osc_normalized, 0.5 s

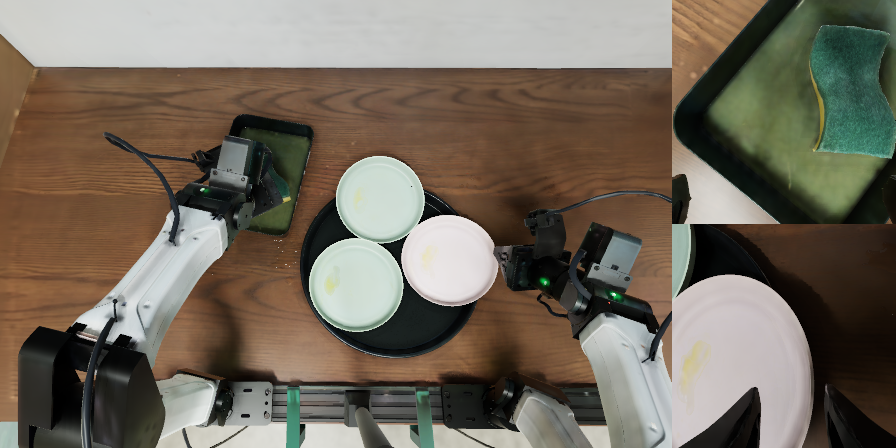R 262 -270 99, 57 24 -79, 12 -97 -21, 31. L 353 221 119, 45 19 -87, 46 -89 4, 92. Camera 63 36 789, 34 1 -94, 1 -100 0

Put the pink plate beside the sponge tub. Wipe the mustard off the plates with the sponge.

[0.012, -0.013, -0.048, 0.031, 0.127, 0.019, 0.47, 0.358, -0.181, -0.130, -0.228, 0.610, 0.215, -0.79]
